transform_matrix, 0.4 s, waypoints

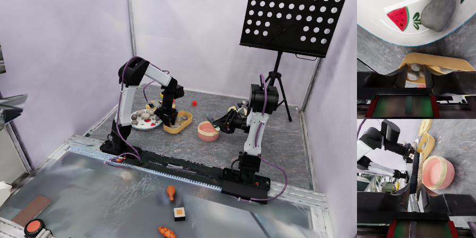R 246 -119 103, 30 94 -18, 33 -28 -90, 32. L 262 140 27, -9 12 -99, 97 -21 -11, 45. Camera -778 -256 817, 79 26 -56, 32 -95 0
right matrix: 0.896 0.327 0.300 0.246 -0.214 -0.275 0.937 -0.119 0.389 -0.904 -0.177 0.103; gripper: 0.032
left matrix: 0.226 0.970 -0.086 0.262 0.969 -0.215 0.122 0.140 0.100 -0.111 -0.989 0.027; gripper: 0.045

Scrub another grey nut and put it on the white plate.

right matrix: 0.897 0.328 0.296 0.245 -0.212 -0.268 0.940 -0.119 0.387 -0.906 -0.171 0.104; gripper: 0.000
left matrix: 0.217 0.972 -0.085 0.261 0.971 -0.206 0.122 0.141 0.101 -0.110 -0.989 0.023
